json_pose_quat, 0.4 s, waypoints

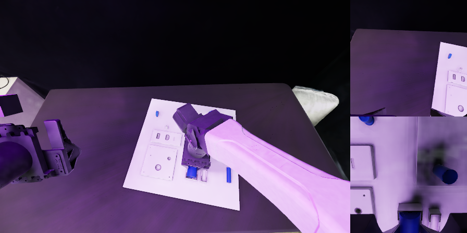R 318 -71 36, 9 -2 -100, -25 -97 -1, 30. L 333 243 231, 73 -1 -68, -1 -100 0, 74. Camera 210 -1 554, 52 -5 -85, -9 -100 0
{"right": {"position": [0.318, -0.071, 0.036], "rotation": [0.002, 0.991, -0.128, 0.045], "gripper": 0.030}, "left": {"position": [0.333, 0.243, 0.231], "rotation": [0.004, 0.917, -0.003, 0.399], "gripper": 0.074}}

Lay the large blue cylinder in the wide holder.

{"right": {"position": [0.320, -0.073, 0.042], "rotation": [0.009, 0.989, -0.134, 0.054], "gripper": 0.045}, "left": {"position": [0.333, 0.243, 0.230]}}
